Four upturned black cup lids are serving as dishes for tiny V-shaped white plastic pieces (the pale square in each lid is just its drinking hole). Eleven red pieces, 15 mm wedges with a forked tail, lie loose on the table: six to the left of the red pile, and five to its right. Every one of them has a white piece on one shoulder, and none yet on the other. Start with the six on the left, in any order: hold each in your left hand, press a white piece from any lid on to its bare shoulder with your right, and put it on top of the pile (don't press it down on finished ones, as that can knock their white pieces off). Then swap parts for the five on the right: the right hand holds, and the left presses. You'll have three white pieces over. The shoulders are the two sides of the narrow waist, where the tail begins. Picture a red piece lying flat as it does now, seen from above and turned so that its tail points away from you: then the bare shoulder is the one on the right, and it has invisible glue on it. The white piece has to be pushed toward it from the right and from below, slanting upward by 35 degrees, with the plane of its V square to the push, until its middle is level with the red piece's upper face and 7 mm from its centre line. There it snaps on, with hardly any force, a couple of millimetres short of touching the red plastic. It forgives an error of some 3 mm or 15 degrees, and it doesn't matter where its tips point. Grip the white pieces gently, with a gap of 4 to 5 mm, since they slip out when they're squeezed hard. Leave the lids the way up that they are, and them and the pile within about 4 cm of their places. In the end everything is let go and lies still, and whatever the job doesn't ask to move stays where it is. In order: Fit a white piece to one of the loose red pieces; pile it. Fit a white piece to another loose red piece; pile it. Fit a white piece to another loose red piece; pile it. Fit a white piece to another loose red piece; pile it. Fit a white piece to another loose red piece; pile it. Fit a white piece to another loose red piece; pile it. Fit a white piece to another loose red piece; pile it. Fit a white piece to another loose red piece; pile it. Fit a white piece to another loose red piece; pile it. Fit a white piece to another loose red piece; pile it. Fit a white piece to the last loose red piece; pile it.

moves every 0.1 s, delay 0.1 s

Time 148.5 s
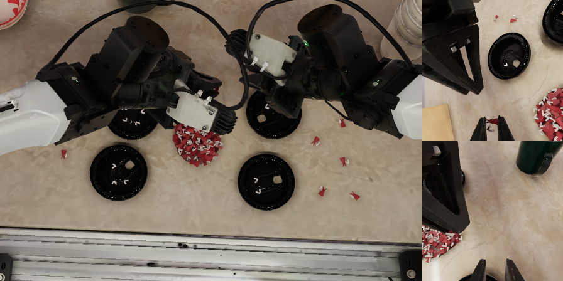C576 R520694326436572527526487596021 L508693317572567520463561430013

R539514483519453454500 L482521471496512540500
R539516480515450454500 L481525470495513542500
R540521479510447454500 L478532469494514544500
R542523477506445454500 L475533469494516545500
R541522477501446458500 L473530470495516543500
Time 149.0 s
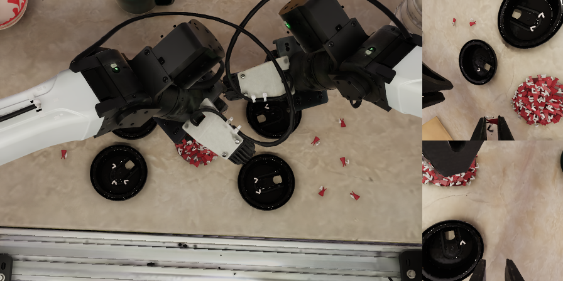C576 R528696324464591518462468587021 L509693307546588511433542439013

R540519477498448461500 L472527473495516541500
R535516479495458469500 L471529478495512535500
R531514480494467475500 L472531483494510531500
R525511482493478483500 L471536488494506526500
R520509484494486488500 L475536493494503521500
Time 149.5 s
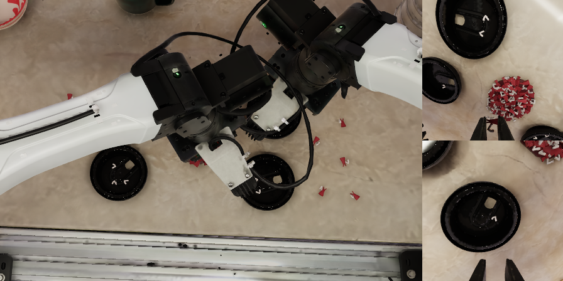C576 R534701321488599508420486559021 L506699300517598504415517450013

R515507487494492491500 L479532495495502517500
R513506488494495493500 L482527496495501514500
R512506488494497493500 L485522497496501512500
R511504489495497494500 L486518497497501510500
R511502489495498495500 L487516498497501510500
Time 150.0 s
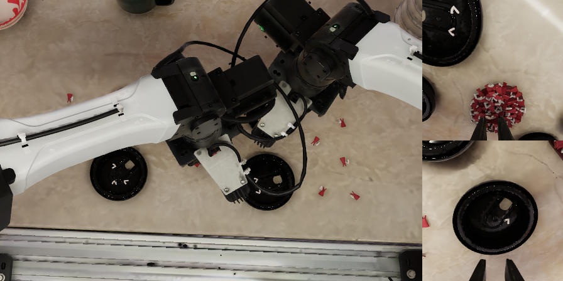C576 R536703320492600506417490555021 L504705299509600501413509451013

R510501490496498495500 L487515498497501509500
R510501490495498495500 L488515498497501509500
R509501491496498496500 L488514498497501509500
R507501493497498497500 L488514498497501509500
R505501495498499498500 L488513498497501509500
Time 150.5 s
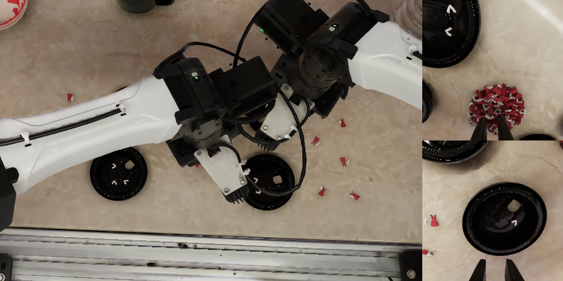C576 R537703318495600503416494554021 L504706299509600501413508451013

R503501497 L488512498497501509500
R501501498 L489511498498501508500
L490506498499501506500
L493501499499500503500
L497499500
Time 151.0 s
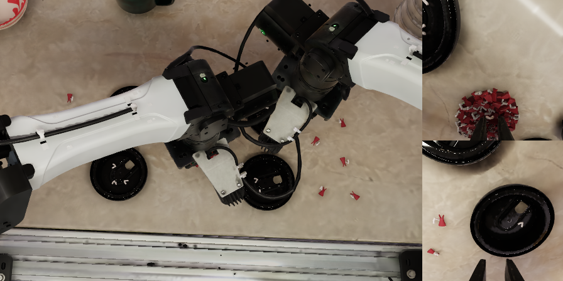C576 R538703317496600502416496553021 L501709298501600498412500452013

hold
L501498501
L502498501
L502499501
hold
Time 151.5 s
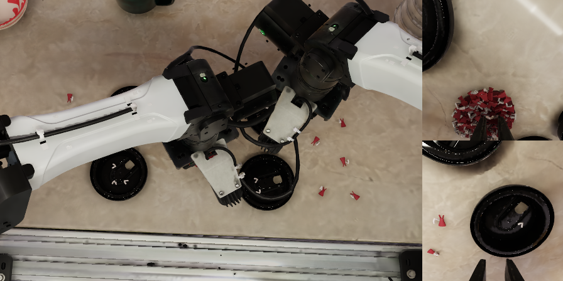C576 R538703317496600502416496553021 L501709298501600498412500452013

hold
hold
L501500500500500499509
L501500500500500499509
L501500500500500499507
hold
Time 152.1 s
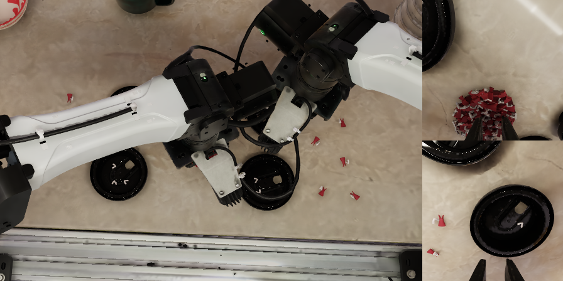C576 R538703317496600502416496553021 L501709298501600498412500452021

hold
hold
L500496499
L500492499
L500482499
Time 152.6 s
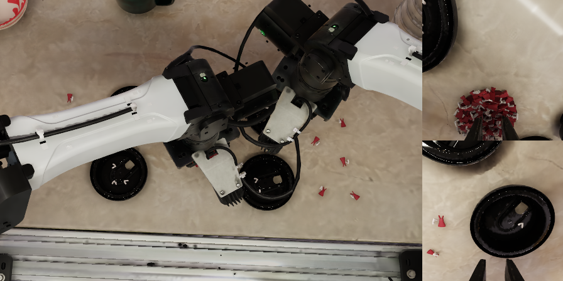C576 R538703317496600502416496553021 L501709298501600498412500452021

L499473499
L494471499500497500500
R499499500 L487473498500494500500
R496499501 L472481497501487499511
R494499501 L462484498502481497511
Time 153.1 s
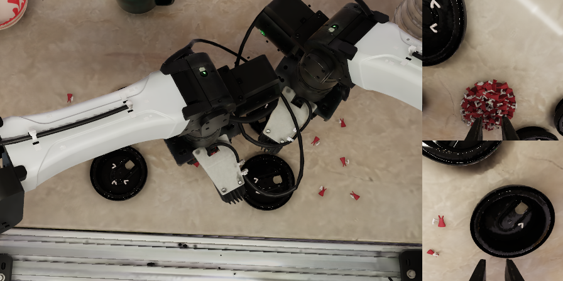C576 R538703317496600502415496553021 L500704298501600499413501451025

R491499502501500501500 L450488500503473495508
R488498503 L452489507505468491500
R486496505502500502500 L453492509506465490500
R484495507502500503500 L454494509506464489500
R484494508503500503500 L455495509506464489500
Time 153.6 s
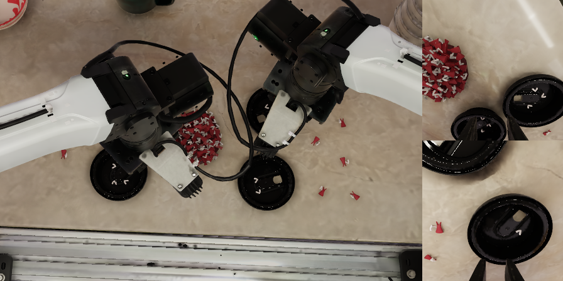C576 R536704316496600501415496552021 L478702297505600501434504425032

R484494508503500503500 L455496509506464489500
R483494508503501503500 L455497509506464490500
R483494508503501503500 L455499509505465490500
R484495508502501502500 L457507506503467493500
R484495508502501502500 L458514505500470496500
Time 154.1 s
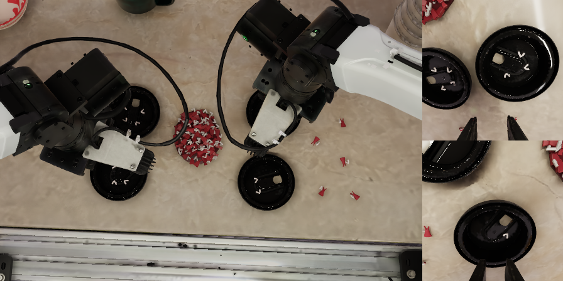C576 R532704317495600503414494551021 L457703299512599509470512406032

R486498507 L469521501497476500500
R487501506501501501500 L476526499494482503500
R490504505500500500500 L487523497494489504500
R491507505500501499500 L492522497494492504500
R494506505 L494518496495495503500
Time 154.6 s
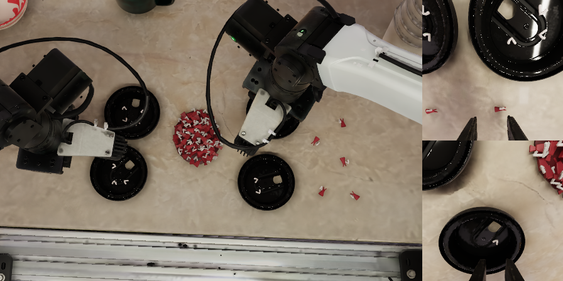C576 R529706317495600502414495551021 L448710299507600506488507401032

R495505504500501499500 L495513497496495502500
R496502505 L496509497497496502500
R496501505 L496509498497496502500
R495499506 L497508498498496502500
R495498506 L497506498498497501500
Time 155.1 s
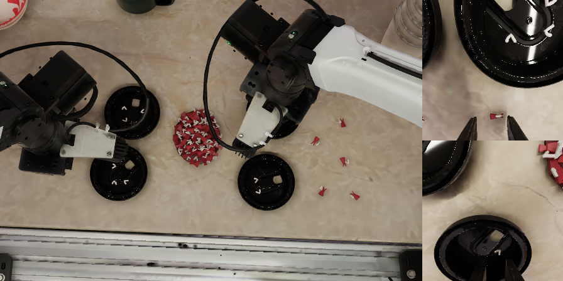C576 R529709317497600500414497551021 L448712298505600503488504401032

R496498506 L497505498499497501500
R496497506 L497505498499497501500
R496497505 L497505498499497501500
R496497505 L497504498499497501500
R497497504 L498504499
R499498503 L498502500
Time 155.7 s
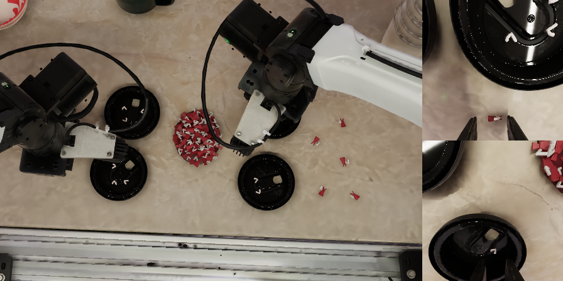C576 R527708318496600501414496551021 L447713298504600503491503400032

hold
hold
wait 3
R501502500499499499500
R501504500498499498500
R502505500498499498500
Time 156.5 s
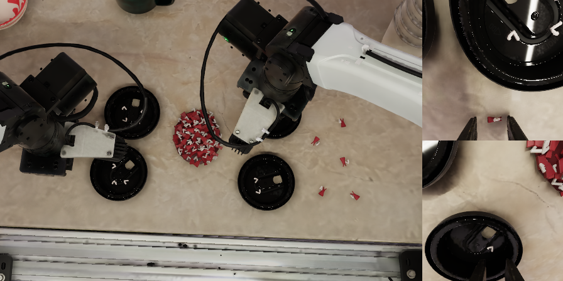C576 R527708319496600502414496551021 L447714298504600503492503400032

R504506499497499497500
R506506498497499497500
R505506498497499497500
R505506498498498498500
R505505498498498498500
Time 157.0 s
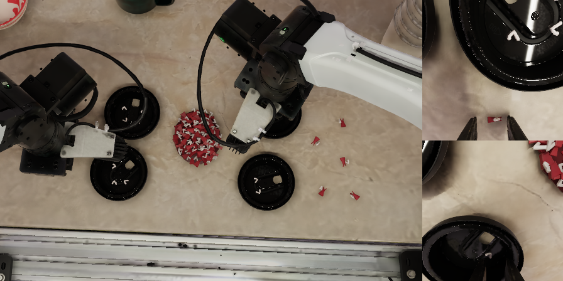C576 R527711319498600500414498552021 L447714298504600503492503400032

R505505498
R505506498
R505506499
R505505499
R505504499
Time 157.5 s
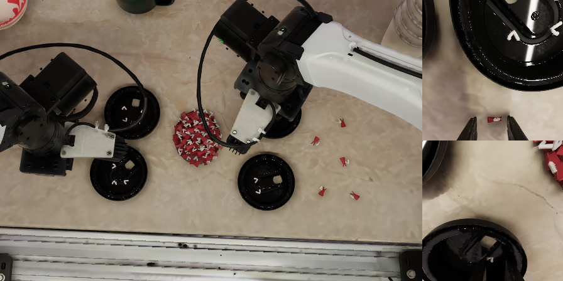C576 R527711319499600500414499552021 L447714298504600503492503400032

R504503499
R504503498
R504503498
R504503498
R503503498
R503502498
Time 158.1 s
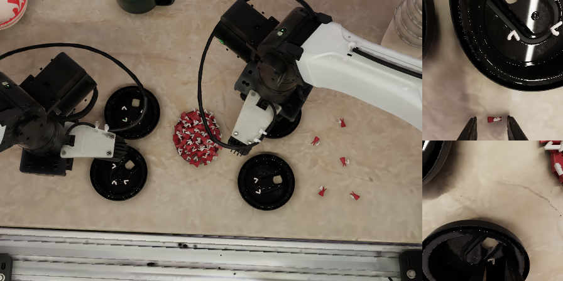C576 R527712318499600499413500550021 L447714298504600503492503400032

R502501499
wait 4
R500502500499501500500 L500503499499500501500
R501504500499501499500 L499507497497500502500
R501507499498501498500 L498508497497500502500
R502509499498501498500 L498510496496500503500
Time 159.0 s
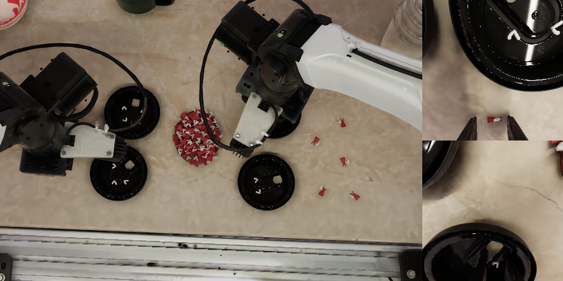C576 R528713318500600498413501549021 L447714298503600502492502400032

R501508499 L499507497497500502500
R501506499 L499505498
R501506499 L500504499
R501506499 L500504499
R501506499 L500504499499500501496
R501506499 L500504499
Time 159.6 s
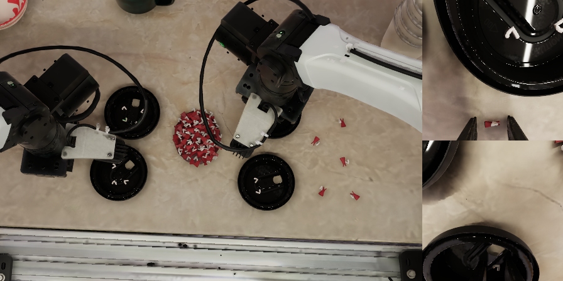C576 R528713318501600498413501549021 L447715297502600501492501400032

R501506499 L500504499499500501492
R501506499 L500504499498500501495
R501506499498500498486 L500504498498500501484
R501506499499500499486 L499504498498500501486
R501506499499500499492 L499504497498500501491
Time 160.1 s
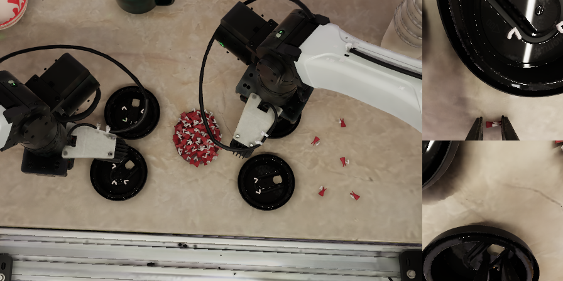C576 R528713318501600498413502549005 L447715298502600501492501400013

R501506499 L499501497
R502506499 L499501497
R502506499 L499501497
R501496499 L500491498499500500500
R501486500500500500500 L501482499500500499500
R500468500 L500463499
R500450500 L502445501
R499445501501503502500 L506440504503497496500
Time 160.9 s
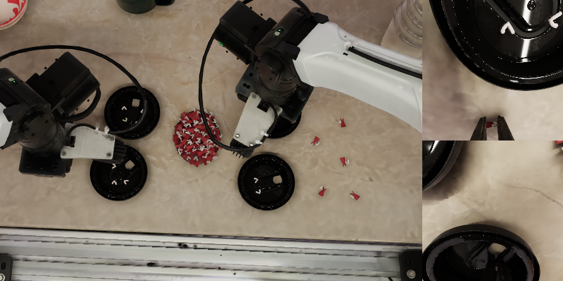C576 R528711318502600497413504549005 L446711297500600499492499400013

R499446500503505505500 L506445502504494495500
R501457497504514509500 L510464500505484492500
R499462497506521515500 L516476501505474488500
R495463498508530523500 L528481508508463480500
R490466501509536528500 L538481514509455473500
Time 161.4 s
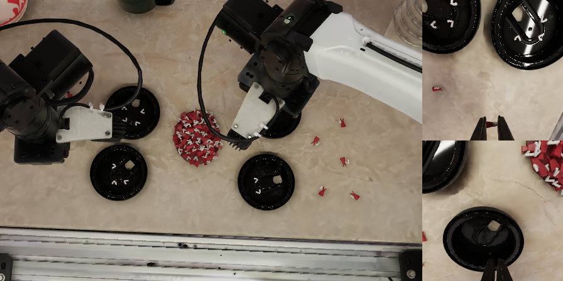C576 R529703316497600498421499562005 L449700300506600505512505401013

R483466506509540533500 L545482516509450468500
R478466509508542537500 L549481520507448463500
R475465511506541540500 L551480522504448460500
R474464512504541542500 L553477524502449457500
R473461513502539543500 L555474526500451454500
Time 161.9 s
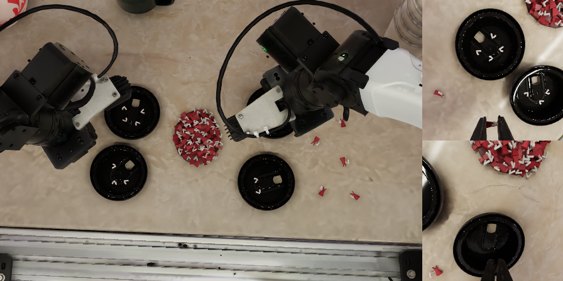C576 R530702314471595511461478590005 L461700305528594522566498425013

R472459514501537545500 L556471526498453451500
R472457514499535546500 L556468526495456448500
R472455514497533548500 L557465527493459446500
R472453514495530549500 L558462527490462445500
R472450514494528550500 L558463527487466444500
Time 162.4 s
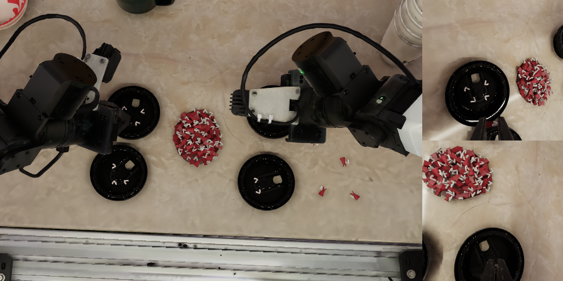C576 R527701314444579524512479597005 L474699311552577537585456472013

R472448514493525551500 L558464525484470443500
R473445513493523551500 L556464524482473442500
R474443513492519552500 L556460523480477441500
R475441513491517552500 L556455522479480440500
R473443513491513550500 L553453521480485443500
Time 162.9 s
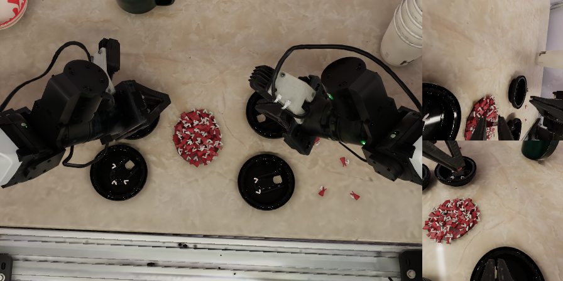C576 R523698315423554534544508589005 L490701319572554544552417519013

R472449513491510546500 L551451518482489446500
R471452513495506539500 L544450516488494455500
R471452513499504532500 L541447515493497462500
R475453510503502525500 L532446512500500471500
R478453508506501519500 L525450507504501479500
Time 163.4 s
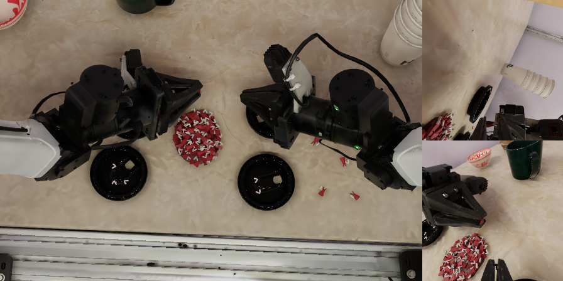C576 R517698319414533538549536580005 L501700324583534545512412545013

R481454507508500516500 L518458503506502485500
R483456505509499513500 L515464501506502489500
R486460504509499511500 L513466501506502490500
R487463503508499510500 L512468501507502491500
R487463503508499510500 L512468501507502491500
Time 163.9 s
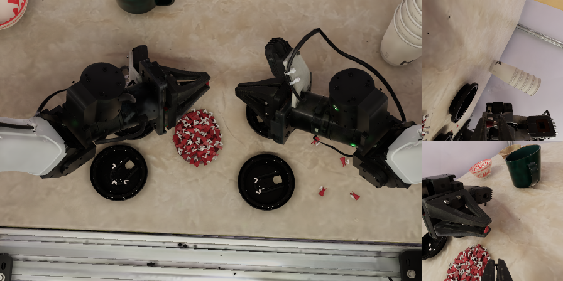C576 R516696320412529539548538579005 L503697324584530545507411546013

R488463503508499510500 L511471501507502492500
R489466503508499509500 L507477500505502494500
R494474502506500507500 L503486500503501497500
R497481501504500504500 L500492500
R499487500503500503500 L500494500
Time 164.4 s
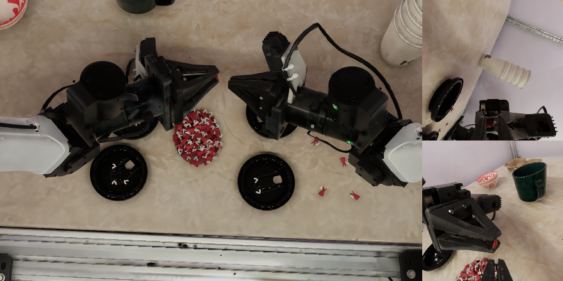C576 R513688321410520539544537582005 L506691325587522545502409541013

R500494500 L500494500
L500495500
R501504500 L500497500
R501505500
R501505500 L499502500
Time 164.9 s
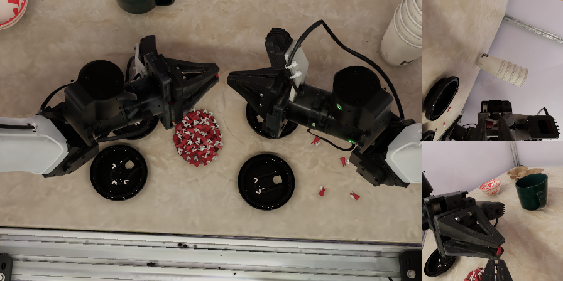C576 R512685321410517539543536583005 L506689325587520545501409540013

R501505500 L499503500
R501505500 L499503500
R501505500 L499503500
R501505500 L499503500
R501505500 L500502500
R501505500
R501504500
R501504500
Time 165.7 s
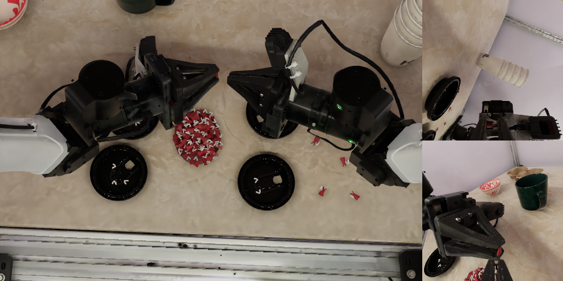C576 R512685321410517539543536583005 L506690325587521545501409541013

R501504500
R501504500
R500504500
R498504500
R498504501
R497503501
R496500501
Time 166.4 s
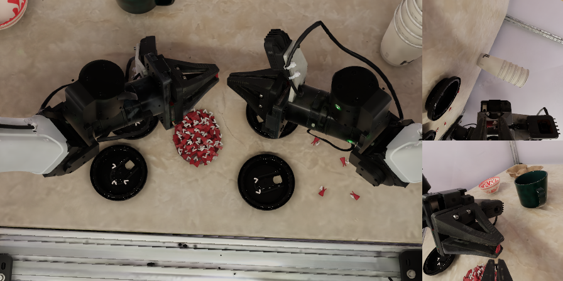C576 R512687321410519539543536582005 L506690325587521545501409541013

R495498501
R494497501
R493496502
R493496502
R493496502
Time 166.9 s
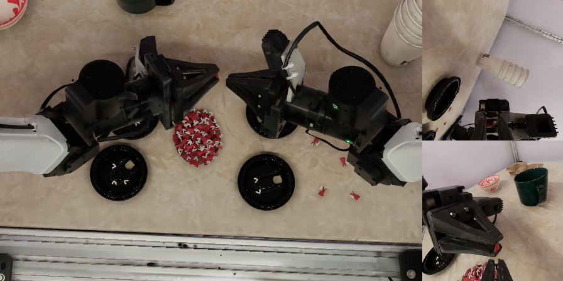C576 R512688321410519539543537582005 L506690325587521545501409541013

R494496502
R495496501
R496495501
R496495501
R496495500
R497496501
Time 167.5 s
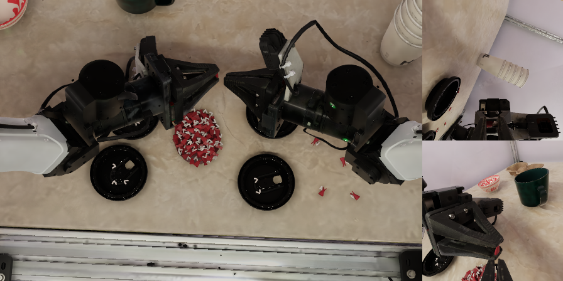C576 R511688321410519539543536583005 L506690325587521545501409541013

R498497500
R499497501
R499498501
R499497501
R500498501
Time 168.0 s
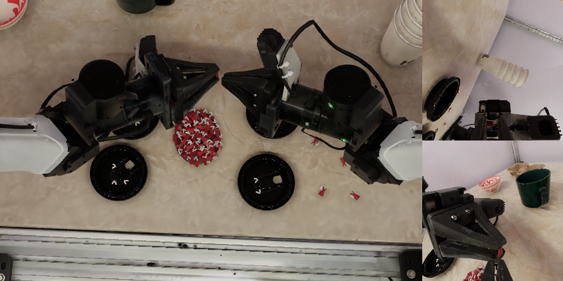C576 R510688321410519539543536583005 L506690325587521545501409541013

R500498501
R500498501
R500498501
R500498501
R500498501
R501498501
R502497500
R503497500
R503497499
R503496500
R503495500
R503495501
R502494501
R502494501
R501495501
R501495501
R502495501
R502495501
R502495501
R501495501
R501495500
R500495500
R500495500
R500496500
R500496500
hold
R501502500
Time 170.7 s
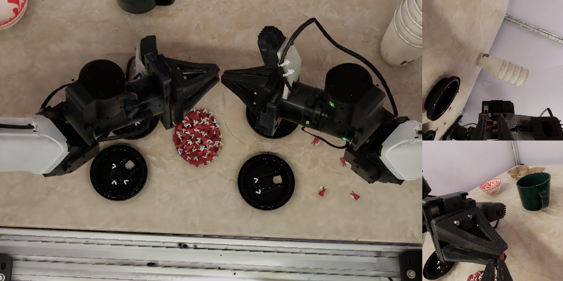C576 R510686321410518539543536583005 L506690325587521545501409541013

R501503500
R501503500
R501503500
R501503499
R501503499
R501503499
R501503500
R501503499
R501503499
R502502499
R503502499
R503502499
R503503499
R502503498
R501503498
R501504499
R500504499
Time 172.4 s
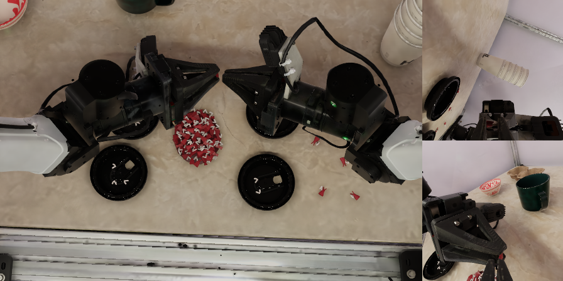C576 R511685321410517539543536583005 L506690325587521545501409541013

R500504499
R500504499
R500504499
R500504499
R500504499
R500504500
R500504500
R500504500
R500503500
R500503500
R500504500
R500503500
R500503500
hold
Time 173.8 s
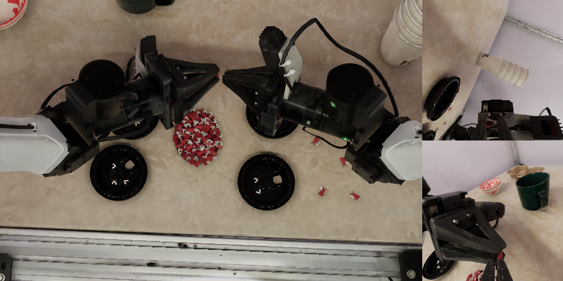C576 R511686321410518539543536583005 L506690325587521545501409541013

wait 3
R499500500
R498500500
R498500500
R498500501
R497500501
R497500501
R497499501
R497498502
R497497503
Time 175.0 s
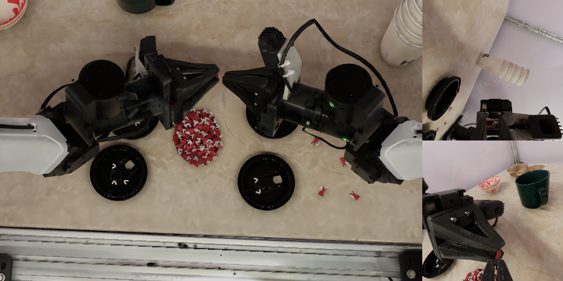C576 R511687321410519539543536583005 L506690325587521545501409541013

R496497503
R496497503
R496498503
R496499502
R496499502
R495499502
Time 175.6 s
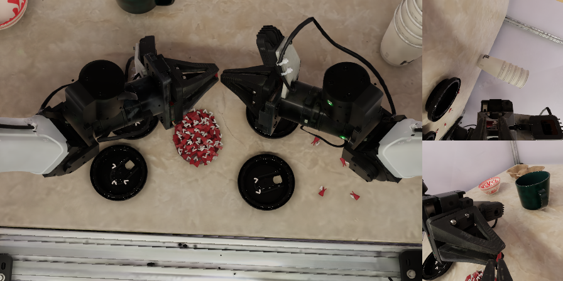C576 R510687322410518539543536583005 L506690325586522546501409541013

R495499502
R495500502
R496499501
R496498501
R496498501
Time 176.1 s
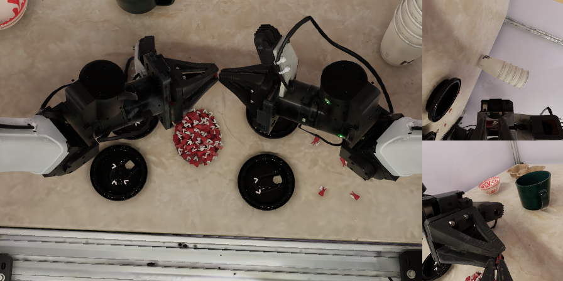C576 R509687323410518539543536583005 L506690325586522546501409541013

R496498501
R497498501 L501499499
R498498500 L501499498
R499500500 L501499498
hold
hold
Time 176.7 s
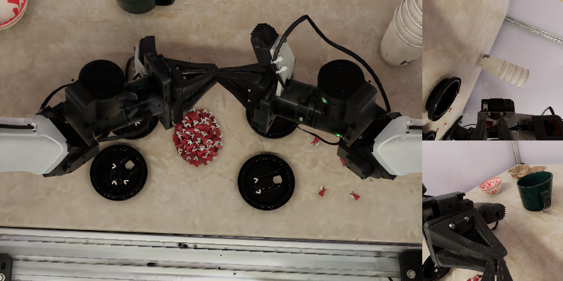C576 R508687323410518538543536583005 L506690325587522545501409541013

R501499500500501500516
R501499500500501500516
R500499500500500500511
R500499499 L499500502
L499500502
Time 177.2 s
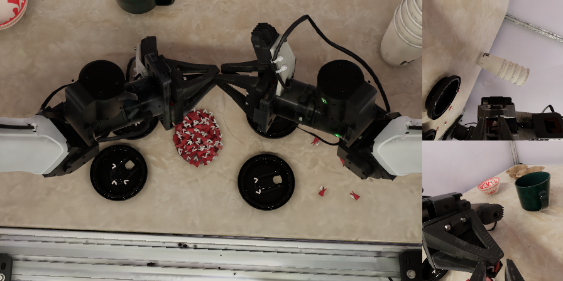C576 R508687323410518540544536582020 L506690324587521544502409541013

L499500502
R502498498 L499500502
R505498497 L499500502
R513498492496500499500 L499501501
R520498487492501498500
R527500479482503496500 L499502499501500505500
R528502475474504495500 L499503497501501510500
R527510471464508491500 L499506492501503518500
R527521468456510487500 L499507489502504525500
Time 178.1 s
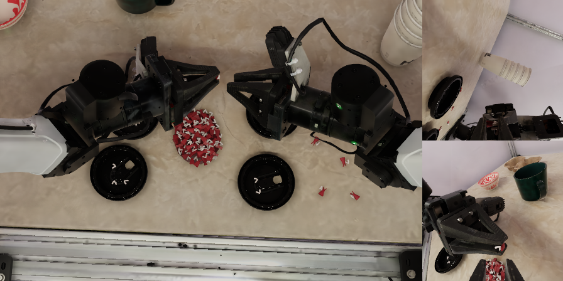C576 R515683317412526539547549574020 L506690323587525543507409540013

R528531464451513483500 L500509488503506530500
R527533462450516480500 L498514488503507533500
R527529464452519479500 L495521487502509536500
R529526464454522478500 L492527486501510539500
R532526463458524476500 L490527484501512540500
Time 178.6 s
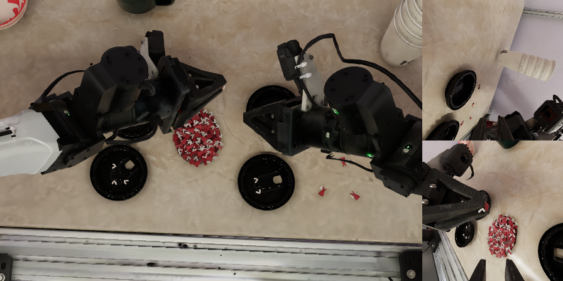C576 R521689305425559528566568532020 L508689319579548538538413531013

R534526463460526474500 L489525482501514540500
R535525462464528472500 L486524481501515539500
R536522464467530471500 L484525480500517540500
R537524464471531470500 L483529480499518541500
R539527464474532467500 L482535479498520542500
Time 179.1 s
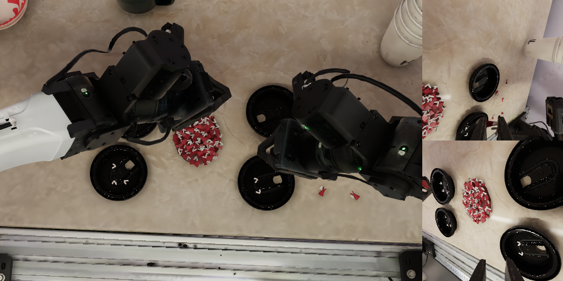C576 R527693292450585516584552484020 L510687315564571529571431514013

R539527466478531467500 L480539477496521543500
R538524470483529468500 L477538476496522543500
R534519478488524473500 L476534476495524542500
R530516484492519478500 L474530476495525541500
R525512490495512483500 L473528477494524539500
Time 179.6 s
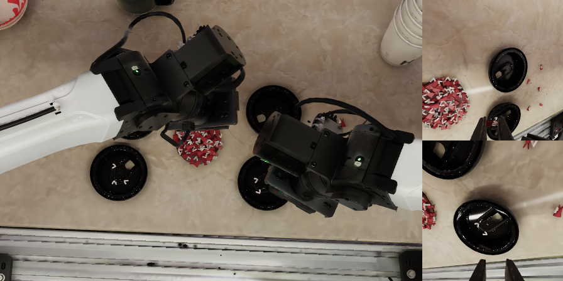C576 R534700282481598507585520452020 L511693310539590517592462490013

R519510494497508488500 L471528478493523537500
R515508497498504490500 L471530480492518533500
R513508497498502492500 L470532483492514529500
R512506498498501493500 L471535486492509524500
R511505498499501494500 L473536488492505521500
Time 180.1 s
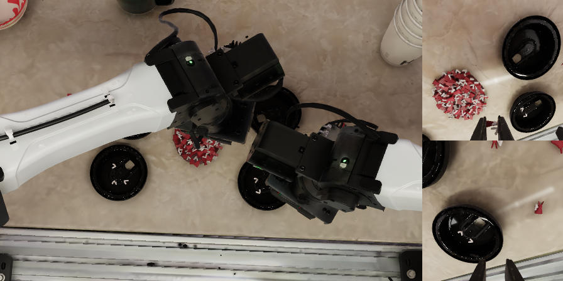C576 R536702281488599506584513447020 L509699305516598508595487471013

R511504498499501494500 L477532491493502517500
R511504498499501494500 L481527493495501514500
R511503498499501494500 L483520494496501512500
R511503498499501494500 L485515495496500510500
R509503498499500495500 L485515494496500510500
